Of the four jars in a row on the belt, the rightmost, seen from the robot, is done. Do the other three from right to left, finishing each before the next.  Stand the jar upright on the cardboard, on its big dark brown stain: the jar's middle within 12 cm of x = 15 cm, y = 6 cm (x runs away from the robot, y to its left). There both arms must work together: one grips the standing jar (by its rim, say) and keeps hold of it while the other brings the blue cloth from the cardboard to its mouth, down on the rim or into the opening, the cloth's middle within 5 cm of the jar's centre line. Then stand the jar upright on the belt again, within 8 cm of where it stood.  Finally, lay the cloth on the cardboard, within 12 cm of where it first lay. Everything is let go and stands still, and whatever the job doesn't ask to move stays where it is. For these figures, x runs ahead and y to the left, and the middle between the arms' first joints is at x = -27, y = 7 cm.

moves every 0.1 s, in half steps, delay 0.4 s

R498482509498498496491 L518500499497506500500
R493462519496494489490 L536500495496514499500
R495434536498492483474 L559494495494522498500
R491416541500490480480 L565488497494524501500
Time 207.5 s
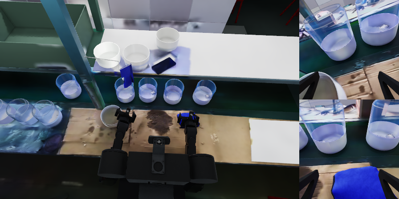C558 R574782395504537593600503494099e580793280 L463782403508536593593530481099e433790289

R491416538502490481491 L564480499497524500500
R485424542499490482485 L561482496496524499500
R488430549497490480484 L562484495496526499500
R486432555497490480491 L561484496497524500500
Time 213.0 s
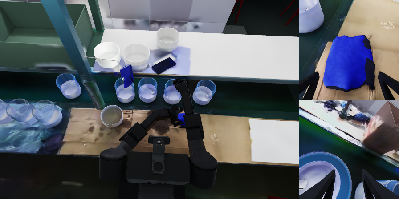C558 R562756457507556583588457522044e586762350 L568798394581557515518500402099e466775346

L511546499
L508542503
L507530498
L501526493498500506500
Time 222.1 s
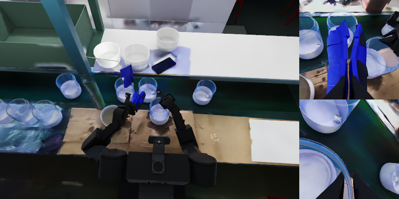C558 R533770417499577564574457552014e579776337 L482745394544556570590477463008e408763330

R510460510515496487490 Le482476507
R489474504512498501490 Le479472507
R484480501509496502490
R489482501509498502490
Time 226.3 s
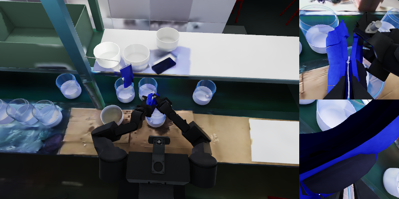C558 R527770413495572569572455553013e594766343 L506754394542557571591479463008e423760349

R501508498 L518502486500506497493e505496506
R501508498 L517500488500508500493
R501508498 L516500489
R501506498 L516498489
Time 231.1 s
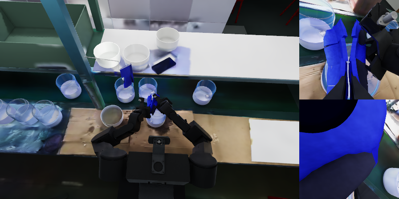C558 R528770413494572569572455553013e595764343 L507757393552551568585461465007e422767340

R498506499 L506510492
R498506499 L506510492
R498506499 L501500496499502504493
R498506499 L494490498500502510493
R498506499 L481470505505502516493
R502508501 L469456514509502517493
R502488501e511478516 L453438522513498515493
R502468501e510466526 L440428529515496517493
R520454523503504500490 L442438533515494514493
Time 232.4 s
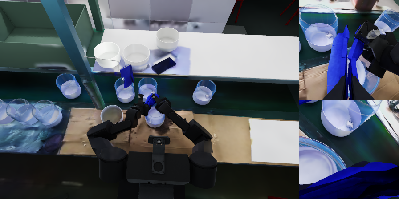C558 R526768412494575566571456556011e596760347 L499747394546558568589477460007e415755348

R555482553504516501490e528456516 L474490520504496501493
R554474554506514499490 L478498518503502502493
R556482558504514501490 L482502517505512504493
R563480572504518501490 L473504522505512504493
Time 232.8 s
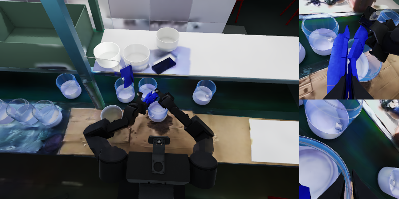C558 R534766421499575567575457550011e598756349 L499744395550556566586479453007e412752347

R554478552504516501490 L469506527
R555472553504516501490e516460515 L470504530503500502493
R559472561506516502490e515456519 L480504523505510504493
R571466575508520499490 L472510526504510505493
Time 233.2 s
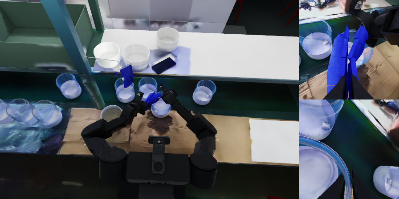C558 R541766430504574567577456545011e601751351 L501744393559555559578481440007e409751345

R579476574506522499490 L474510528504514505493
R576480571503520500490 L475512529505516504493
R562472560503518502490 L472510534505508504493
R559466561506518502490 L473512535504510505493
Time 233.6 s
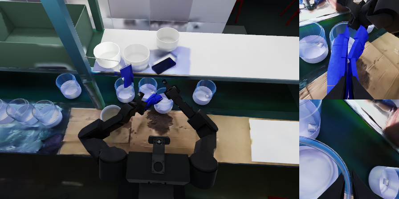C558 R548765439508574567580455540011e601746354 L502744392566554553569484430007e405750342

R552468563508516503490 L482512529504522505493
R546468561506516505490 L479516537505522506493
R548468555505518504490 L480516543508520506493
R545478547505516504490 L483526538505522506493
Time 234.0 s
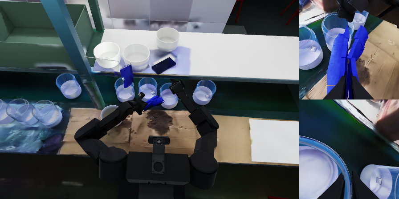C558 R560767449516574565583454532011e601742357 L504746391575553540554487417007e402747341

R537486541506512502490 L486530537505524506493
R525502527504508501490 L491538541505522506493
R517510518504506501490 L498544542504522505493
R511498511506504502490 L496532538502510504493
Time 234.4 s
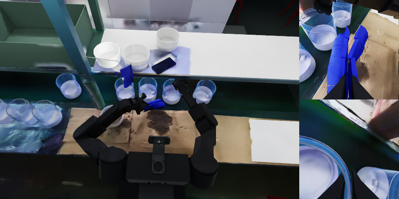C558 R566767458520574564585455526011e598738360 L505750391582553522531492405007e401745343

R507500508504504501490 L493528542502502504493
R508504506 L493526532505508504493
R508510506 L496528535504506505493
R506514505 L494522534504504505493
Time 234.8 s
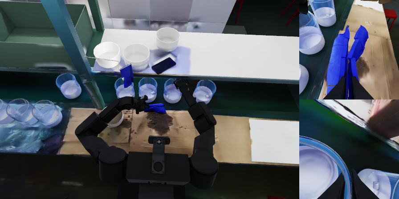C558 R568771461520574564586455524011e597738361 L507758392584555505509496401007e405743347

R508518503 L490516533503502502493
R506516502 L489514534503498502493
R507516501 L490514533504498505493
R507516501 L491512528504500505493
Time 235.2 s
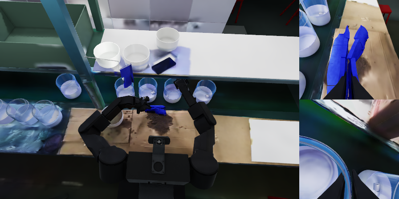C558 R568771461520573565586456524011e597738361 L509763393583555498499497400007e408744350

R507516501 L492510529503500502493
R507516501 L491508528503498502493
R507516501 L488504529502494504493
R507516501 L486498527503494502493
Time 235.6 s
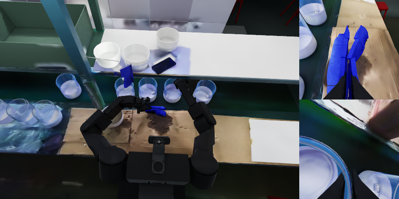C558 R568771462520573565586456524011e597738361 L510766393583556494494498400007e410744351

R507516501 L485496526503494502493
R507516501 L485498526503492502493
R507516501 L486496525503492502493e498500499
R506516499 L488496519
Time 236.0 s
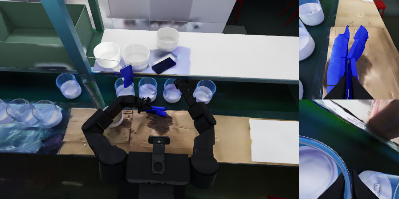C558 R569771462520573565586456524011e597738361 L510767394582556492492499400007e412744352

R506516499 L492496514
R507516501 L495502506
R506516499 L498500503
R507516501
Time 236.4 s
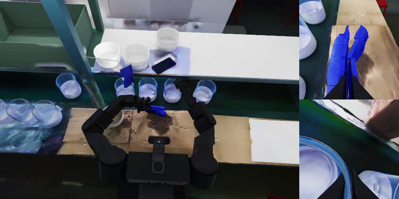C558 R569771462520573565586456524011e597738361 L509767396582557495494500400007e412744353

R507516501
R506516499
R506516499
R506516499
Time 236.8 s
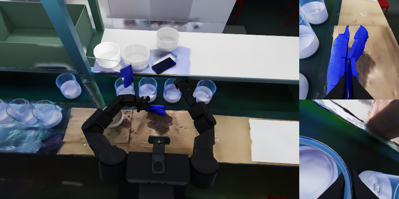C558 R569771462520573565586456524011e597738361 L509767397582557496495500400007e412744352

R506512499500504500514
R507510501500504500509
R506506499500504500530
R508492503501504498522
R499470502509500502513
R494454498518498503500
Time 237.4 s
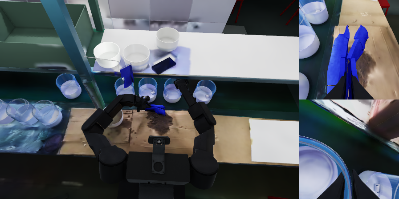C558 R569772461520573565587456523020e596738361 L509767397582557496495500400007e411744352

R486432489528492506500
R487414485534488508500
R490412470531482512500
R485418458526476512500
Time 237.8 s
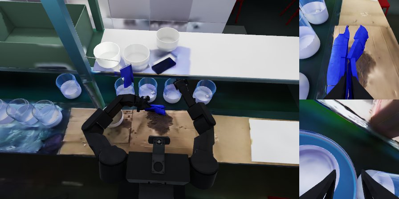C558 R566772460518573567587456524041e598740359 L509767397582557496495500400007e411744352

R492446441512470514505
R502466436502470514505
R512472436500472510505
R509474436498472509500
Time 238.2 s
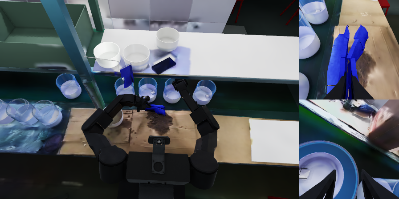C558 R560760455502561579586458530042e605743354 L509767397582557496495500400007e411744352

R506474436497472510500
R505474438497470510500
R505476441497472510505e539498462
R503478444497474510505e533498467
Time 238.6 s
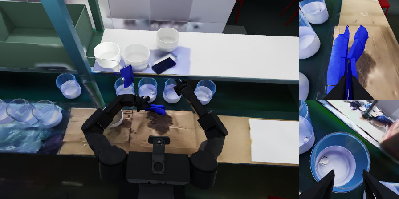C558 R556759440477564573579467553047e616745345 L509767397582557496495500400007e411744352

R493480447496472512505
R495480448495472509500
R493478454495474509500
R487480455495474509500
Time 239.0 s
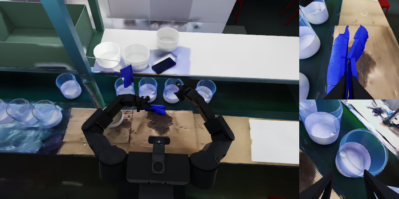C558 R553758426455565561565478573051e623744339 L509767397582557496495500400007e411744352

R480482457495472509500
R479482458494472508500
R475486463492472507505
R474482468495472506505
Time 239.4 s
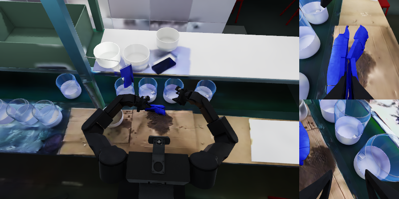C558 R546757413434564541543488589053e626743336 L509767397582557496495500400007e411744352

R472486471494474508500
R462490471491474508500
R452506481494480505500
R446520494496488505500
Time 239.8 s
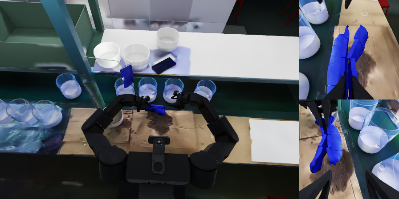C558 R539755402424561521522494597057e625742337 L509767397582557496495500400007e411744352

R449532504e461532518
R460536509
R470530512
R481518518501506498500
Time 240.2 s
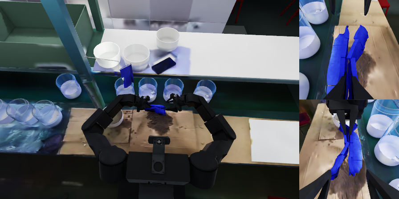C558 R528757395418557504504499600058e620744341 L509767397582557496495500400007e411744352

R485514519501506498500
R488512516
R493510515
R496508515500506500500
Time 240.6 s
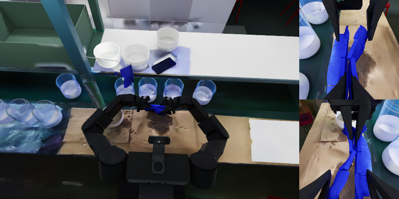C558 R521764394418558502502500600058e615748343 L509767397582557496495500400007e411744352

R496508515500506500500
R493508515
R493508515
R496506515
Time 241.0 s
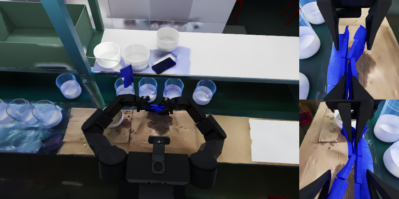C558 R518766394418557502502500600058e612750344 L509767397582557496495500400007e411744352

R501504516501506498500
R503502515501506498500
R505500514500506500460
R505500514500506500460
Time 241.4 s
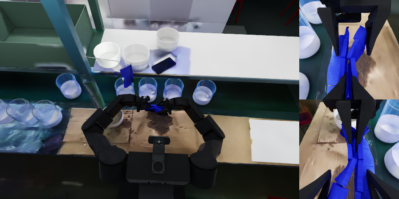C558 R516768394418557502502500600058e611751344 L509767397582558496495500400007e411744352

R506502512500506497460
R505502509500504497475
R505500506501502498480
R505500506501502498482
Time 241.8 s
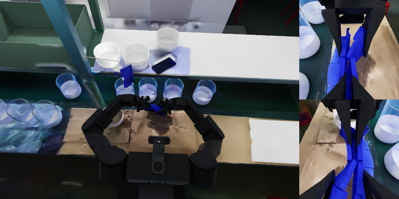C558 R516767396418556503504500600025e611752344 L509767397582558496495500400007e411744352

R505502506501502498482
R505502504500500500483
R505500504
R504500505
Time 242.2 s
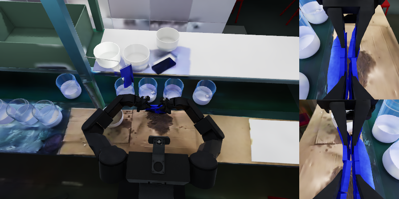C558 R516767396418557504505500600018e611752344 L509767397582558496495500400008e412744352

hold
hold
hold
hold
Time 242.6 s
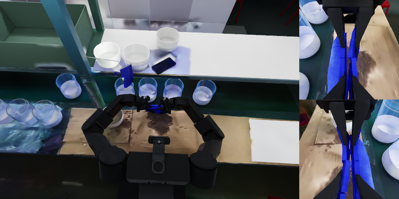C558 R516767396418557504505499600017e611752344 L509767397582557496495500400008e412744352

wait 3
L498500499500502500536
L498500499500502500536
L499504502499500502527
R496494495 L499504502499498502507
